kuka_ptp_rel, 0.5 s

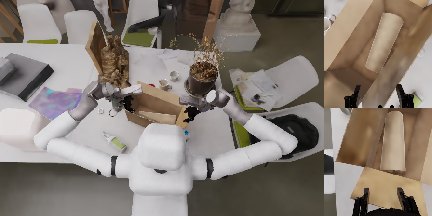R joints 141 65 -131 -120 64 41 53, 327 -140 297, 4 48 -88, 99 -11 -1, 55. L joints -110 71 86 -118 -38 59 -71, 370 181 343, 22 -40 -89, -97 -22 -14, 70. Camera -140 2 1215, 49 0 -87, 3 -100 1

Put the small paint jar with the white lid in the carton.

R: PTP_REL {A1 -1.14, A2 16.12, A3 1.85, A4 1.64, A5 -12.84, A6 -10.40, A7 18.23}
R: GRIP(56.4)
L: PTP_REL {A1 -8.55, A2 -4.23, A3 6.42, A4 -3.75, A5 -4.64, A6 1.07, A7 -2.74}
L: GRIP(70.2)
